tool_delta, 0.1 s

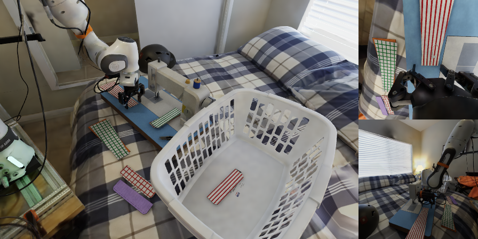R -233 652 774, -7 100 -2, 68 6 73, 78. Camera 732, 1 70 71, 100 -2 0

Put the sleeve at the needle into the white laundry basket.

R504507506501500501499
